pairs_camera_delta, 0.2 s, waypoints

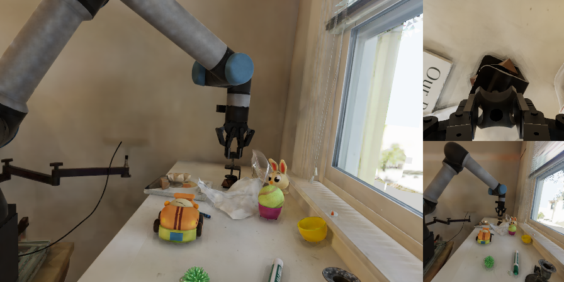R 73 41 867, -8 99 14, 95 3 32, 30. Camera 267, 9 -99 -13

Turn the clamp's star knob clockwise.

position x=-3 y=+3 z=+0 rotation rx=-2.7 ry=+32.0 rz=+4.8 grip=-30
